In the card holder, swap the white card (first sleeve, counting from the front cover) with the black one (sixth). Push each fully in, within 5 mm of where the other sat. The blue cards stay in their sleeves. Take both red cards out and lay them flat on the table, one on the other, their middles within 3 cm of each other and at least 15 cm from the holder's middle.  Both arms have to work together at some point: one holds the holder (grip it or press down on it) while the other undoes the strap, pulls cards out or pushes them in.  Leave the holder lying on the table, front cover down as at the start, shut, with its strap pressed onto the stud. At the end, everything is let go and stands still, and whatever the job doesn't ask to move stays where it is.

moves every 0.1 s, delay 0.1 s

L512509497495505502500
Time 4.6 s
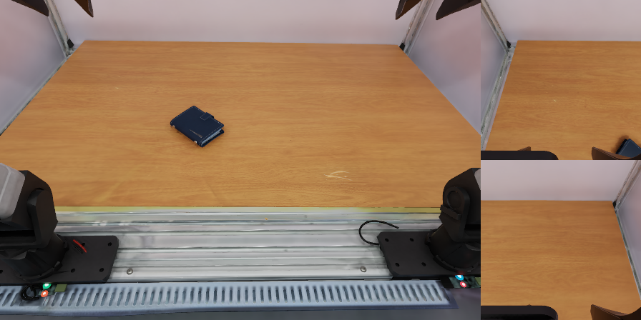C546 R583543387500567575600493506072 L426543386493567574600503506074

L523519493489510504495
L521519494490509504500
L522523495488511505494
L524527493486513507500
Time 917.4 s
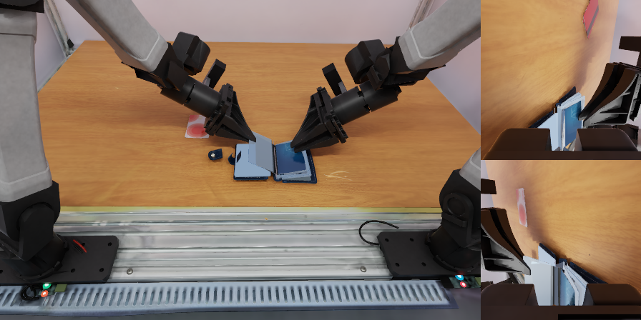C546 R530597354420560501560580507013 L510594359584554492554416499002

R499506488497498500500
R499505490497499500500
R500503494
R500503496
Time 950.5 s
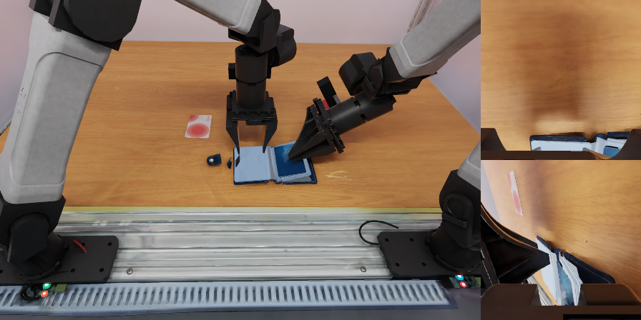C546 R528599349418556492556583500010 L509604360501600497600499500048

R506509504503502495500 L500505499
R506509504503501495500 L500505499
R506509503502501495500 L500505499
R506509504503502495500 L500505499
R506509504503501495500 L500505499
R506509503502501494500 L500505499
R506509504503501495500 L500505499
R506509504503501495500 L500505499
R506509504503501495500 L500505499
R506509504503501495500 L500505499
R506509504503502495500 L500505499
R506509504503501495500 L500505499
R506509503502501495500 L500505499
R506509504503501495500 L500505499
R506509504503502495500 L500505499
R506509504503501495500 L500505499
R506509503502501494500 L500505499
R506509504503501495500 L500505499
R506509504503502495500 L500505499
R506509504503502495500 L500505499
R506509503502501495500 L500504499499500497500
R506509503502501495500 L500503499499500495500
R506509504503501495500 L500502499498500493500
R506509504503502495500 L500502499498500493500
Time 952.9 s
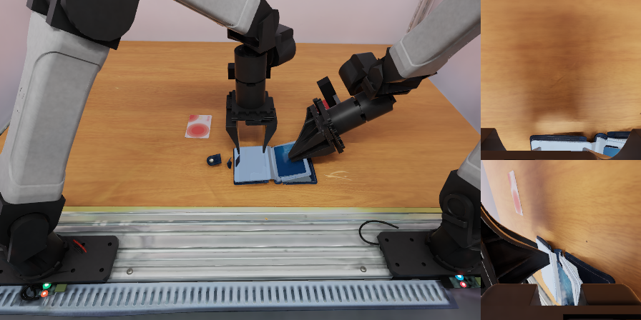C546 R528599349418556492556583500010 L509604360502600498600498501047

R506509504503502494500 L501501498497500492500
R506509503502501494500 L501501498497501491500
R506509503503501494500 L502501498497501491500
R506509504503501495500 L503500497497501491500
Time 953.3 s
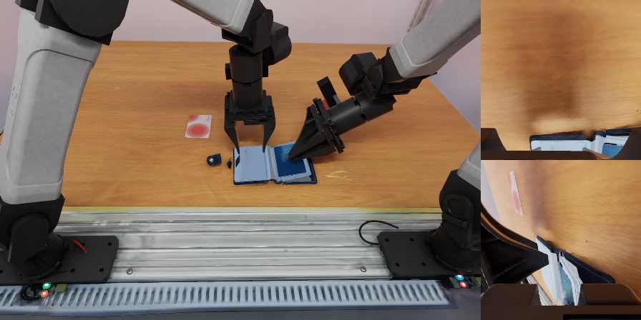C546 R528599349418556492556583500010 L509603360506600498600494501047

R506509504503501495500 L504500497498501491500
R506509504503501494500 L505500498498501491500
R506509504503501494500 L505500499498500491500
R506509504503501495500 L505500499498500490500
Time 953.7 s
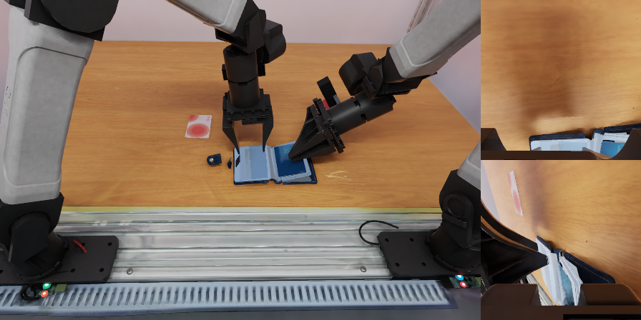C546 R528599349418556492556583500010 L509603360511599498599489501047

R506509504503501495500 L505500499498500492500
R506509504503501494500 L505501498498501493500
R506509504503501494500 L505501499498501494500
R506509504503501494500 L505501499498501494500
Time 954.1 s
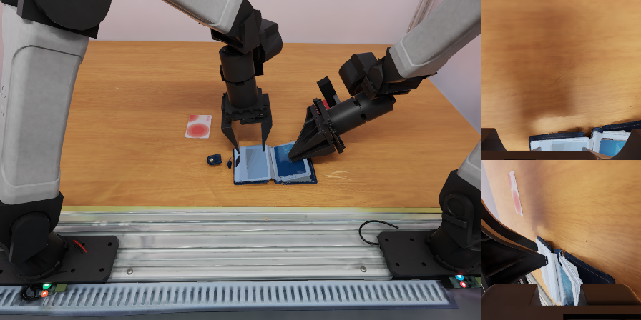C546 R528599349418556492556583500010 L509602360515599498599485501047

R506509504503501495500 L505501498498500495500
R506509504503501495500 L505501499498500495500
R506509504503501494500 L505501499498500495500
R506509504503501494500 L505501499498501495500
R506509504503501495500 L505501499498501495500
R506509504503501495500 L505501499498500495500
R506509504503501494500 L505501499498500495500
R506509504503501494500 L505501499498500495500
R506509504503501495500 L505501499498501495500
R506509504503502495500 L505501499498500495500
R506509504503501494500 L505501499498500495500
R506509504503501494500 L506500499498500495500
R506509504503501495500 L508500499498501494500
R506509504503501495500 L509499499498501494500
R506509504503501494500 L510498499498501494500
R506509504503501494500 L510498499498500494500
R506509504503501495500 L510498499498500494500
R506509504503501495500 L510498499498501494500
R506509504503501494500 L510498499498501494500
R506509504503501494500 L510498499498501494500
R506509504503501495500 L511498499498501494500
R506509504503501495500 L510498499498501494500
R506509504503501494500 L510498499498500494500
R506509504503501494500 L510498499498500494500
R506509504503501495500 L510498499498501494500
R506509504503501495500 L510498499498501494500
R506509504503501494500 L510498499498500494500
R506509504503501494500 L510498499498501494500
R506509504503501495500 L510498499498501494500
R506509504503501495500 L510498499498501494500
R506509504503501494500 L510498499498501492500
R506509504503501494500 L510498499498501490500
R506509504503501495500 L510497498498501489500
R506509504503501495500 L509497498498501487500
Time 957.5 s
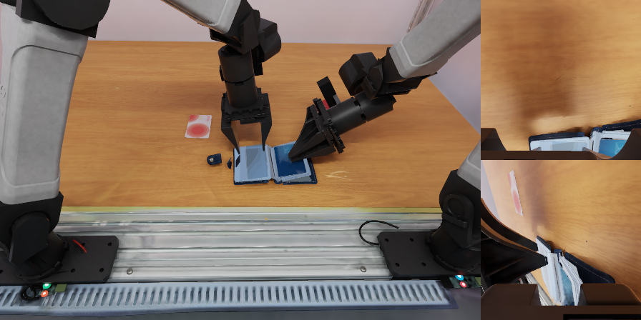C546 R528599349418556492556583500010 L509602360516599497599484501047

R506509504503501495500 L509497498498501487500
R506509504503501494500 L509497498498501487500
R506509504503501494500 L509498498498501488500
R506509504503501495500 L509498498498501488500
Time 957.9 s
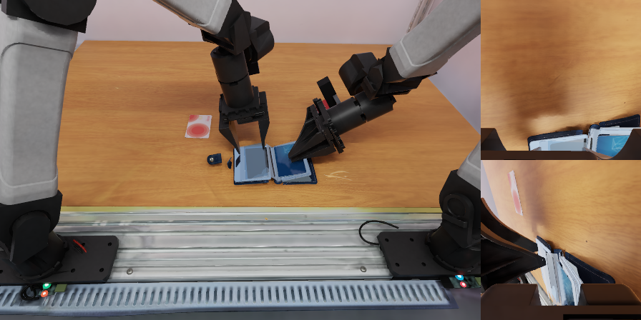C546 R528599349418556492556583500010 L509602360523597498597477501047

R506509504503501495500 L509498498498501490500
R506509504503501495500 L509498498498501491500
R506509504503501494500 L509499498498501492500
R506509504503501494500 L508499498499501493500
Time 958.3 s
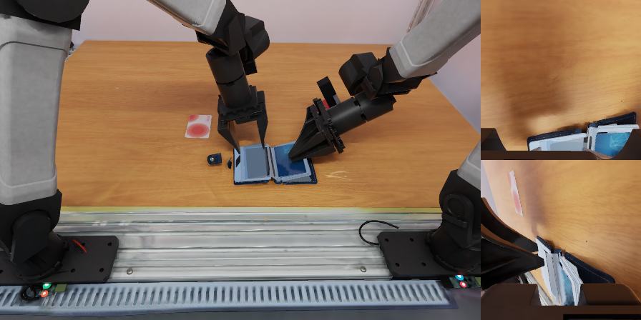C546 R528599349418556492556583500010 L509601360527596497596473501047

R506509504503501495500 L508499498499501493500
R506509504503501495500 L508499498499501494500
R506509504503501495500 L508499498499501494500
R506509504503501495500 L508499499499501494500
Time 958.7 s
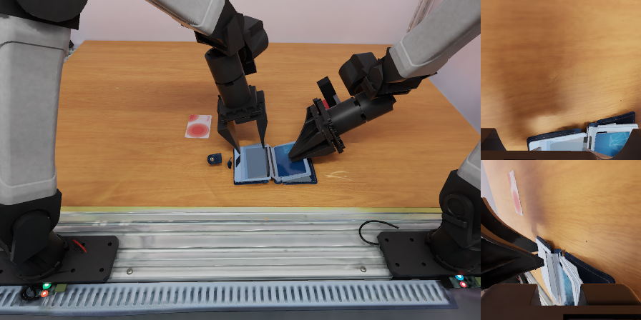C546 R528599349418556492556583500010 L509601360528596497596472501047

R506509504503501495500 L509499498499501494500
R506509504503501495500 L508499498499501494500
R506509504503501495500 L508499498499501494500
R506509504503501495500 L508499498499501494500
R506509504503501495500 L508499498499501494500
R506509504503501495500 L508499498499501494500
R506509504503501495500 L508499498499501494500
R506509504503501495500 L509499498499501492500
R506509504503501495500 L509499498499501490500
R506509504503501495500 L509498498499501489500
R506509504503501495500 L509498498498501488500
R506509504503501495500 L510498498498501488500
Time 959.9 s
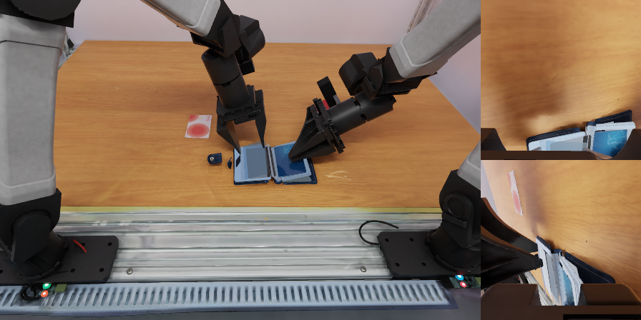C546 R528599349418556492556583500010 L509601360532595497595468501047

R506509504503501495500 L510498498498501488500
R506509504503501495500 L509499498499501490500
R506509504503501495500 L508500498499501492500
R506509504503501495500 L508500498499501494500
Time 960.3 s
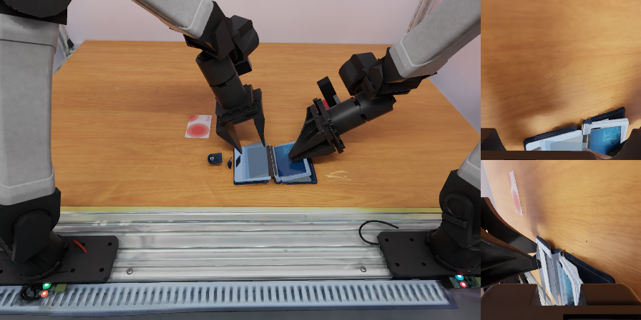C546 R528599349418556492556583500010 L510600360538592497592462501047

R506509504503501495500 L508500498499501495500
R506509504503501495500 L507500498499501495500
R506509504503501495500 L506501498499501496500
R506509504503501495500 L505501498499501496500
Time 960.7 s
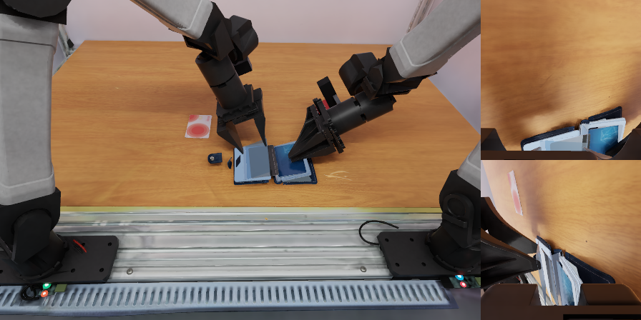C546 R528599349418556492556583500010 L510600360540592497592460501047

R506509504503501494500 L505501499499501497500
R506509504503501494500 L505501498499501497500
R506509504503501495500 L505501499500501497500
R506509504503501495500 L505501499500501497500
R506509504503501495500 L505501498499501497500
R506509504503501495500 L505501499499501497500
R506509504503501494500 L505501499500501497500
R506509504503501495500 L505501499500501497500
R506509504503501495500 L505501498499501497500
R506507505504501495500 L503501498
R506504506505502495500 L502501499500501498500
R505501507506502496500 L500501499
R505499508508502496500 L499501499500501499500
R503498507508502495500 L498501499
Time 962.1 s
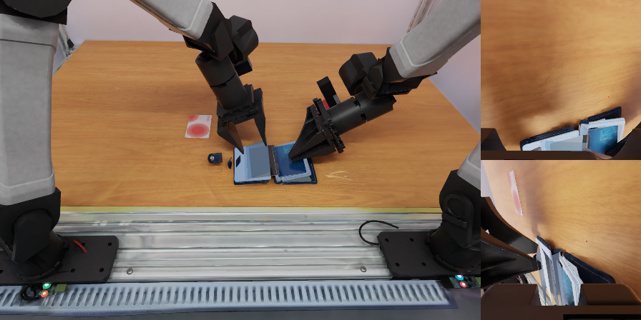C546 R528599349418556492557582500010 L510600360540592497592460501047

R501496506507501495500 L496502499
R499495505506502495500 L496502499
R497493505505502495500 L496502499
R495494505505502496500 L496502499
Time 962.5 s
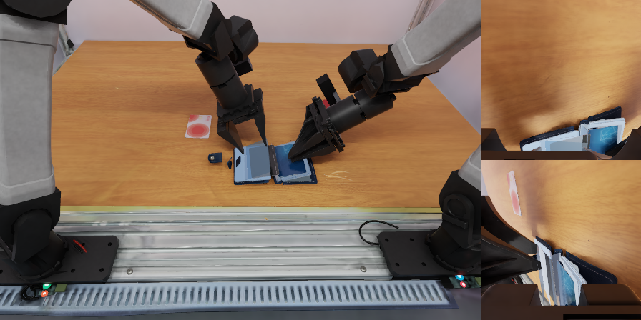C546 R528599349420560494560580503010 L510600360540592497592460501047

R493495505504501497500 L496502499
R491496505503501498500 L496502499
R490497506503501499500 L496502499
R489498507503500498500 L496502499
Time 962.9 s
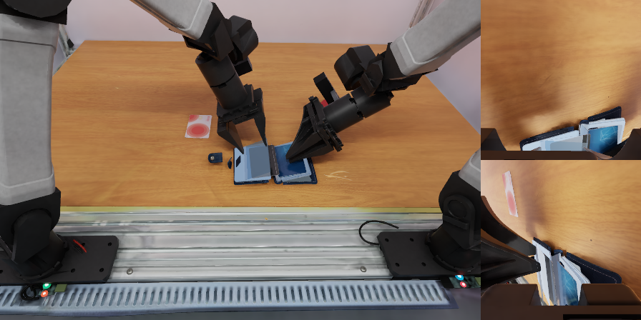C546 R527599348423564495563577503010 L510600360540591497592460501047

R489498507503501498500 L496502499
R491498508503501499500 L496502499
R494497508 L496502499
R496497508 L496502499
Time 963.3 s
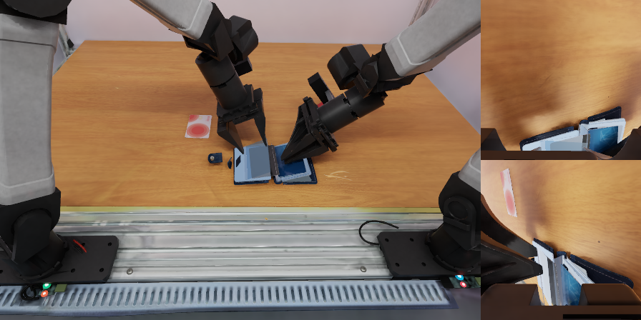C546 R525600348424565496565576504010 L510600360540591497592460501047

R496497508 L496502499
R496496508 L496502499
R496496508503500501500 L496502499
R496497508503500501500 L496502499
R496496508503500501500 L496502499
R496496508503500501500 L496502499
R496496508503500501500 L496502499
R496496508503500501500 L496502499
R496496508503500501500 L496502499
R496496508503500501500 L496502499
R496496508503500501500 L496502499
R496496508503500501500 L496502499
R496496508503500501500 L495502499500500500500
R496496508503500501500 L493502499500500501500
R496496508503500501500 L492502499
R496496508503500501500 L490503499500501502500
R496496508503500501500 L490503499
R496496508503500501500 L491502499
R496496508503500501500 L491502499
R496496508503500501500 L491502499
R496496508503500501500 L491502499
R496496508503500501500 L491502499
R496496508503500501500 L491502499
R496496508503500501500 L491502499
R496496508503500501500 L491502499
R496496508503500501500 L491502499
R496496508503500501500 L491502499
R496496508503500501500 L491502499
R496496508503500501500 L491502499
R496496508503500501500 L491502499
R496496508503500501500 L491503499
R496496508503500501500 L491501499
R496496508503500501500 L491499499500501503500
R496496508503500501500 L491498499500500504500
R496496508503500501500 L492496500500500505500
R496496508503500501500 L493496500500501504500
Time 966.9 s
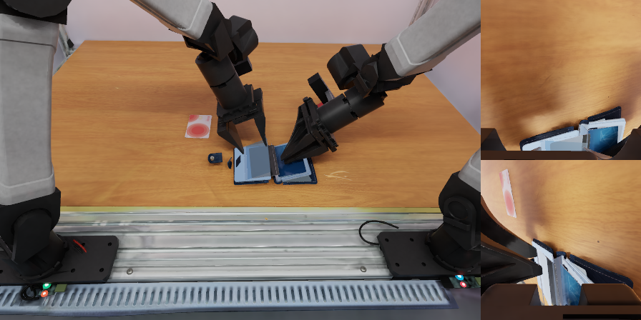C546 R525600348424565496565576503010 L510600360540592497592460501047

R496496508503500501500 L493496500
R496496508503500501500 L493496501
R496496508503500501500 L493496501
R496496508503500501500 L493496500
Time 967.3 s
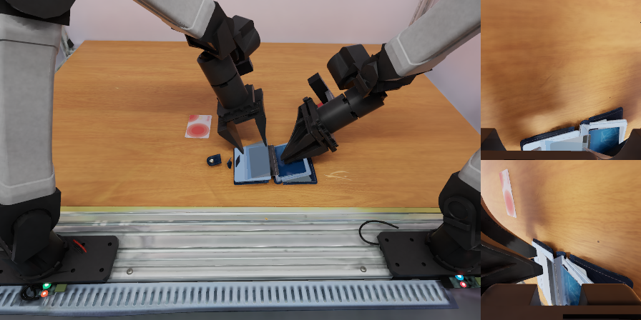C546 R525600348424565496565576503010 L510600360538592496592462502047

R496496508503500501500 L494496501
R496496508503500501500 L496496500
R496496508503500501500 L497496500
R496496508503500501500 L498496499
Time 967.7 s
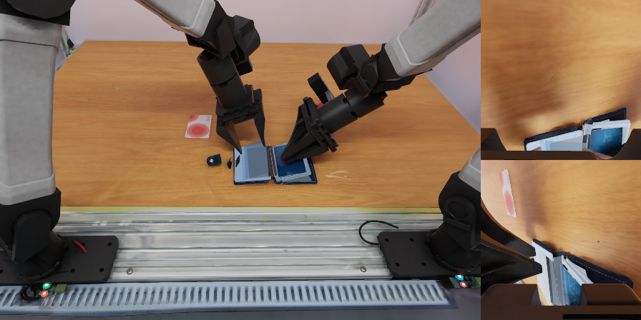C546 R525600348424565496565576503010 L509601360536593496593464502047

R496496508503500501500 L499496499
R496496508503500501500 L499496499
R496496508503500501500 L499496499
R496496508503500501500 L499496499
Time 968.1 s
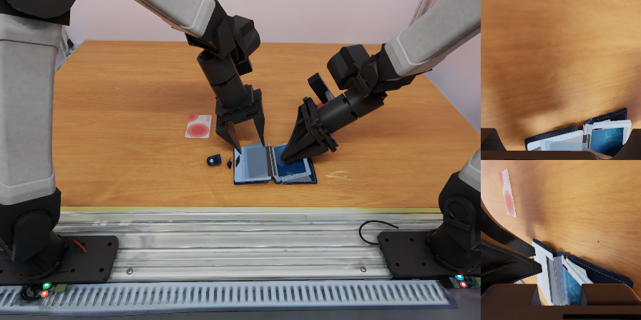C546 R525600348424565496565576503010 L509601360536593496593464502047

R496496508503500501500 L500496499
R496496508503500501500 L501496499
R496496508503500501500 L502496499
R496496508503500501500 L502496499
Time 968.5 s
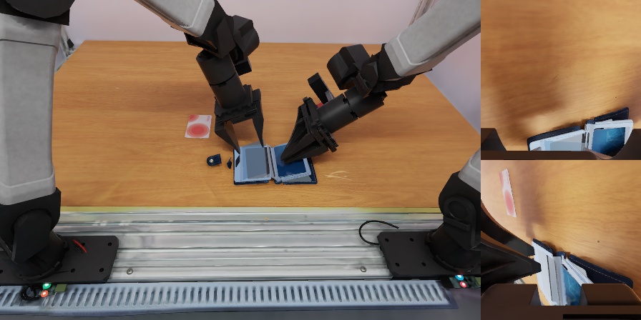C546 R525600348424565496565576503010 L508601360535593496594465501047

R496496508503500501500 L502497499
R496496508503500501500 L502497500
R496496508503500501500 L501498500
R497496508503500501500
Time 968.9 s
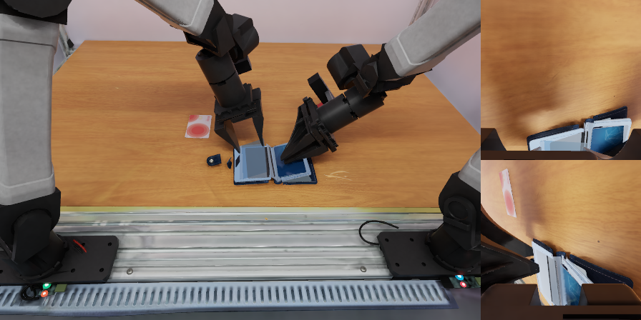C546 R525600348424565496565576503010 L508600360536593496593464501047

R496496508503500501500
R496496508503500501500
R496496508503500501500
R497496508503500501500
R498495510503500499500 L502500499500500498500
R499495512503500497500 L504500499
R500494514504500495500 L505501499500499497500
R501493516505500495500 L506501500500499496500
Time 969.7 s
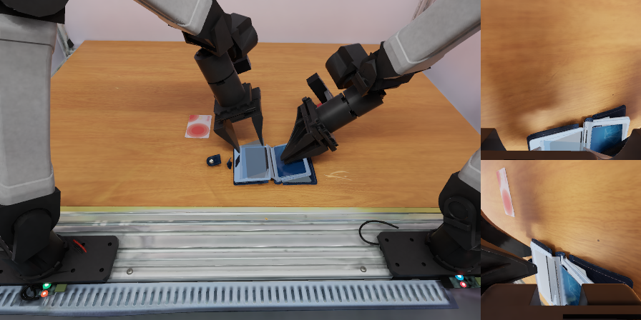C546 R525600348426567494567574502010 L508600360537593496593463500047

R499494517506500495500 L506502500499498495500
R495496519507500495500 L505503500498498494500
R493497520507500496500 L504502500498498496500
R491498521507500496500 L504501500498498497500
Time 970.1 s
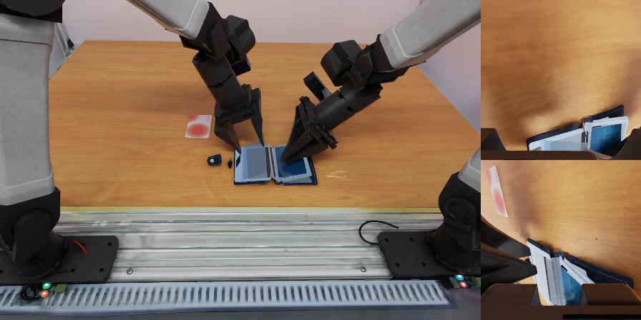C546 R525600348430571493571570501010 L509600360541591497591459499047

R493498519506501497500 L504501500498497498500
R495497518506502498500 L504501500498497499500
R497497517506502499500 L504501500498497499500
R497496517506502499500 L504501500498497499500
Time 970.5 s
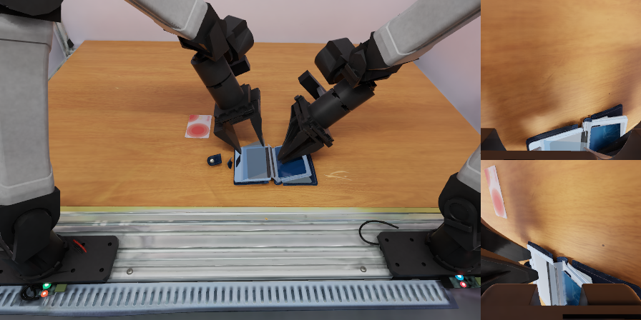C546 R523600348432573492573568503010 L509600360542591497591458498047

R497496517506502499500 L504501500498497499500
R497496517506502499500 L503501500498497500500
R497496517506502499500 L502502500498497500500
R497496517506502499500 L502502500
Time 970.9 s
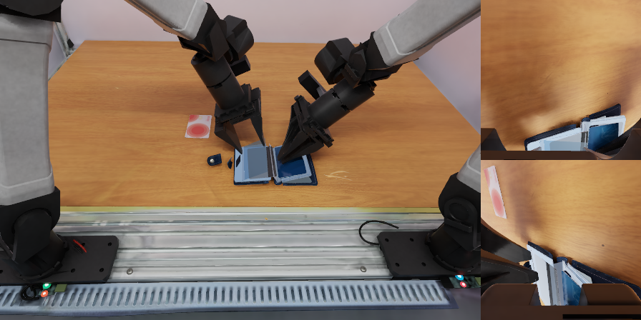C546 R523600348432573492573568503010 L509600360543590497590457498047

R497496517506502499500 L502502500
R497496517506502499500 L501502500
R497496517506502499500 L500503500
R497496517506502499500 L500503501
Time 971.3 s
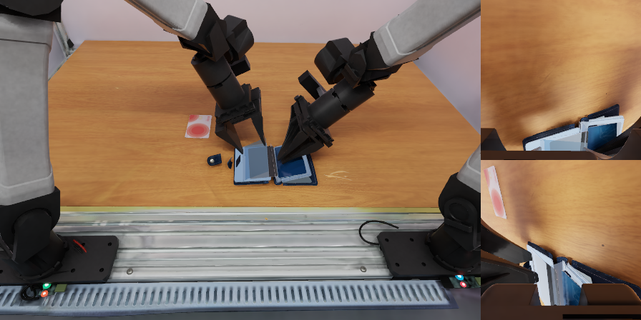C546 R523600348432573492573568503010 L510600360543590496590457500047

R497496517506502499500 L500503501
R497496517506502499500 L500503501
R497496517506502499500 L499503501
R497496517506502499500 L499503501
R497496517506502499500 L499503501
R497496517506502499500 L499502501
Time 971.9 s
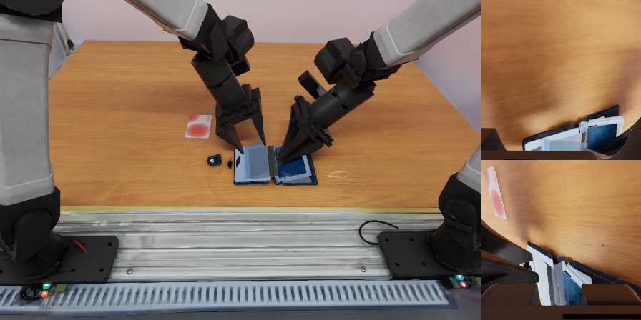C546 R523600348432573492573568502010 L510600360543590496590457501047

R498496517506501499500
R498496517506501499500
R499495514506501499500
R500494511506501499500
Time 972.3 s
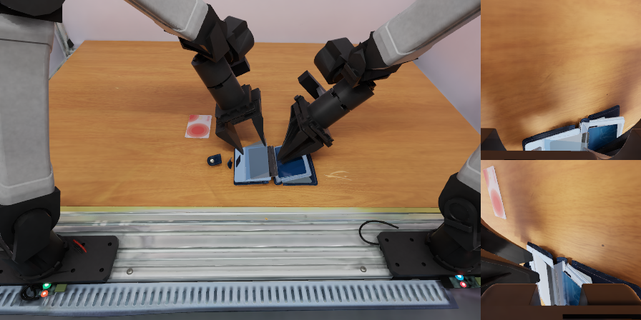C546 R523600348432573492573568502010 L510600360543590496590457501047

R500494511506502499500
R501493508506501498500
R502492506506501498500
R503492505506502498500
R502492505505502499500 L498500501
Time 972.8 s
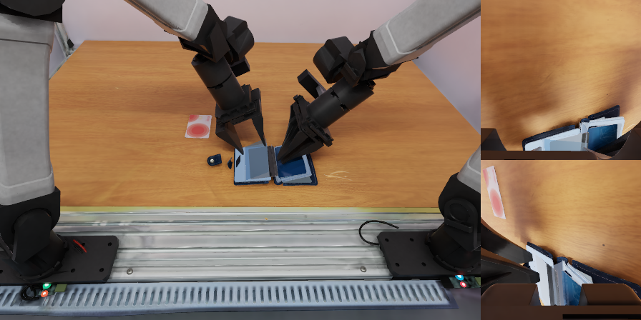C546 R523600348434575493575566504010 L510600360543590496590457501047

R502492505504502500500 L497499501
R502492505503502501500 L496498500
R502492505503501501500 L495497500501501502500
R501492504503501501500 L496497499
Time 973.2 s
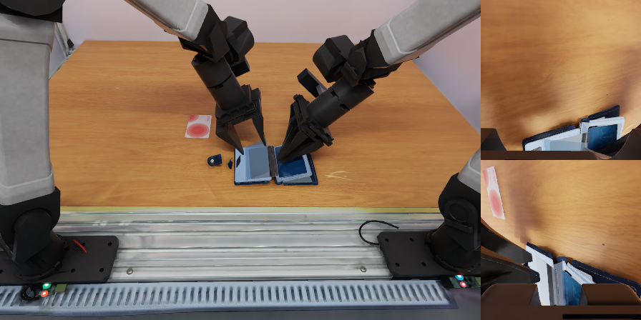C546 R524600349435576495576565505010 L510600360543590496590457502047

R500492504502501502500 L497497500
R499493503 L497497501
R498493503 L497497501
R498494502 L497497501
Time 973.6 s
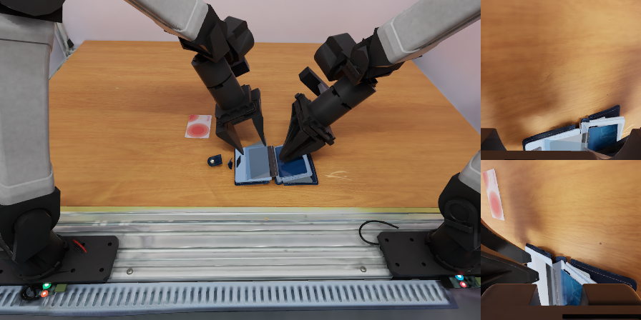C546 R524600349436577497577564505010 L510600359543590496590457502047

R498494502 L498497501
R497495501 L498496501
R497495500 L499496502
R497496500 L499496502
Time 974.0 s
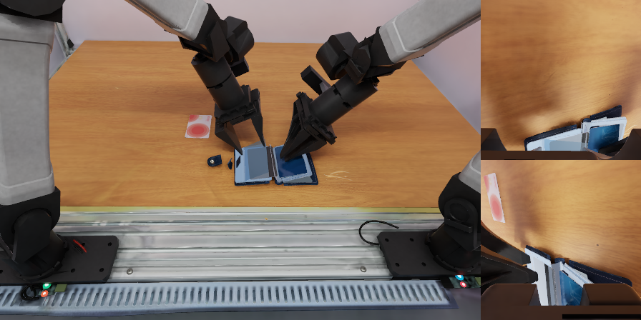C546 R525599350436577498577564505010 L509600359542591496591458503047

R497496500 L500496501502502499500
R497496500 L501496501502502499500
R497496500 L501497501
R497497500 L501497502
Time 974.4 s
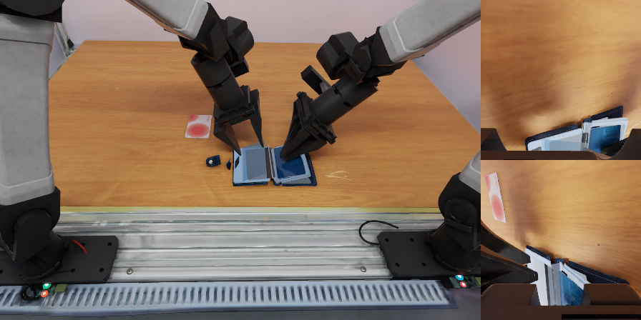C546 R525599349435576497576565505011 L509600359541591495591459502047

R497497500 L502497502
R498498501 L502497501
R498498501 L502497501
R499499501 L502497501
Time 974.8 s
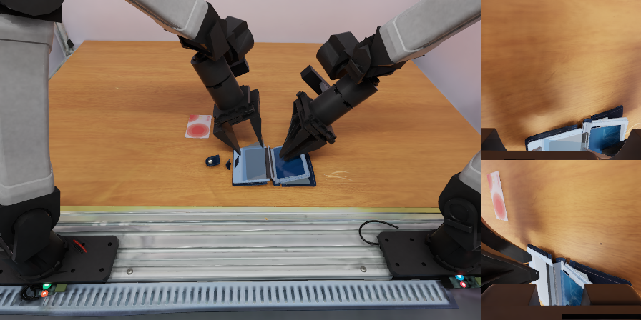C546 R524599349434575497575566505011 L509600359541591495591459501047

R499499501 L502497501
R499499501 L502497501
R499499501 L502497501
L502498501
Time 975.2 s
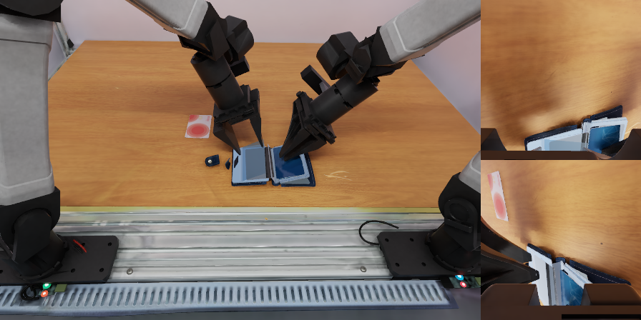C546 R524599349434575497575566505011 L509600359541591495591459500047

L502498501
L502499501
L502499501
L502499501
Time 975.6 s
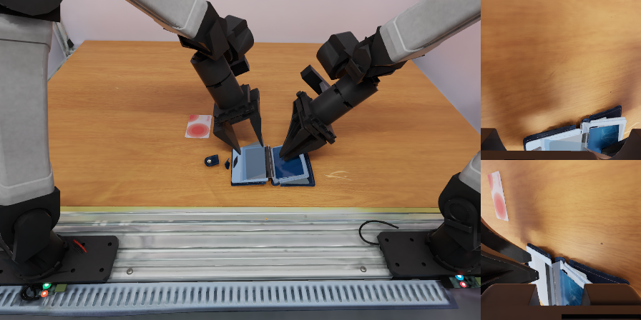C546 R524599349434575497575566505011 L509600359541591496591459500047

L502499500
L502499501
hold
hold
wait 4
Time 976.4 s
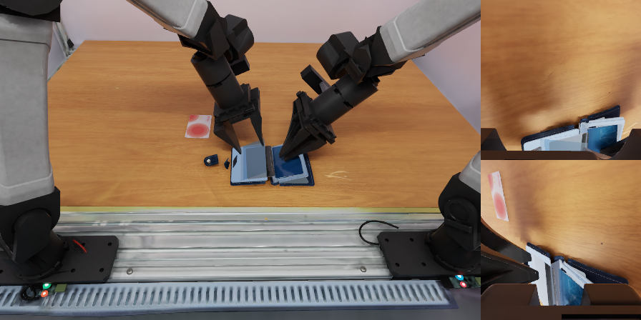C546 R524599349434575497575566505011 L509599359541591496591459500047

hold
hold
hold
hold
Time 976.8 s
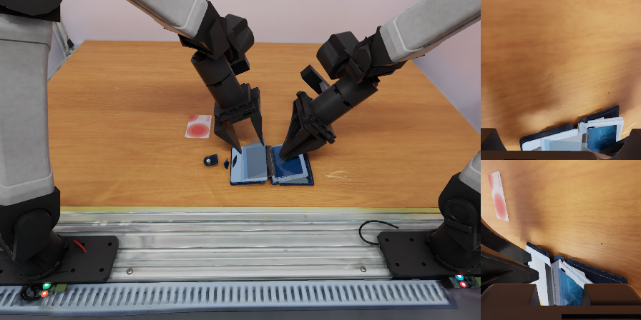C546 R524599349434575497575566505011 L509599359542591496591458500047

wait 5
R498500501501500504500
R496500501501500509500
R495502497498500513500
R499507489494500514500
R501512481490499511500
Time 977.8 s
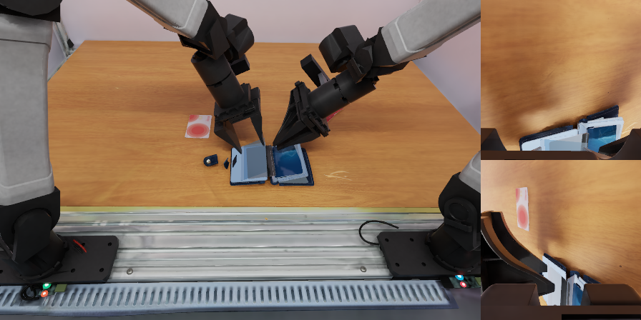C546 R521596355426567504567573513011 L509599359542591496591458500047

R502516479488499507500
R503517479488499503500
R505515481489500501500
R506516483490500499500
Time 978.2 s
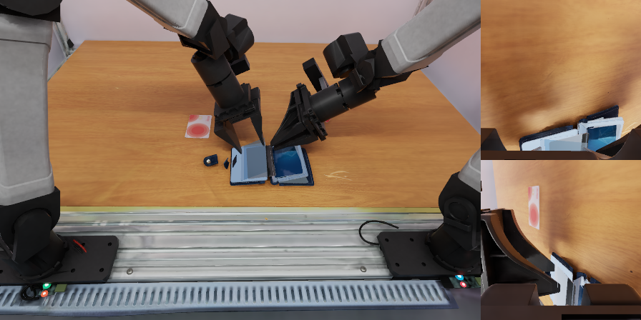C546 R519596354420560502559580513011 L509599359542591496591458500047

R506518485490501499500
R507520485490501498500
R508521485490501498500
R508519484490501498500
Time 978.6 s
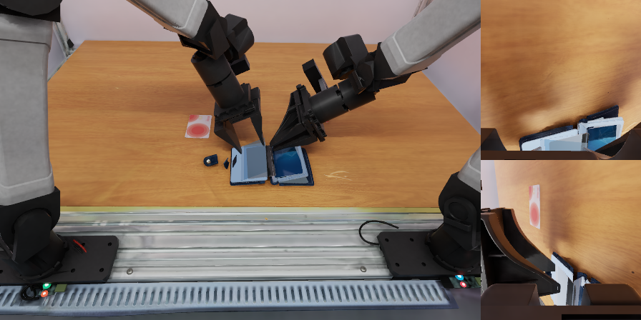C546 R519597354419559502558580512011 L509599359542591496591458500047

R507517485491501498500
R507516485491500498500
R507516485491500498500
R507516485491500498500
